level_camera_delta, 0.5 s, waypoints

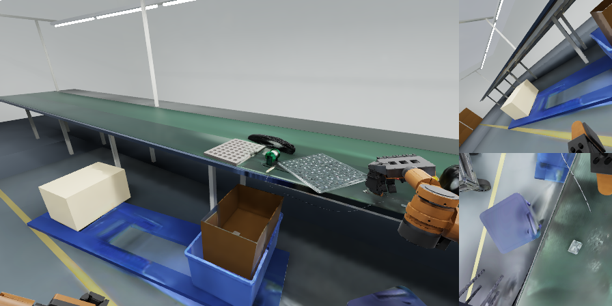R 572 463 699, 0 100 0, -83 0 -56, 37, tips -96 -77 145, -95 -114 148, -72 -131 146, -37 -90 43, -19 -109 34. L -498 783 492, -27 38 88, 96 7 26, 151, tips -94 46 167, -183 208 115, -159 232 111, -37 91 42, -18 109 35. Base. Camera 492, 0 40 92, 100 1 0

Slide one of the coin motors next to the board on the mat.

R487503511495508500499t500499499i500499500m500499500r500500500l500500500 L500500500t500500500i500500500m500500500r500500500l500500499 B500500500
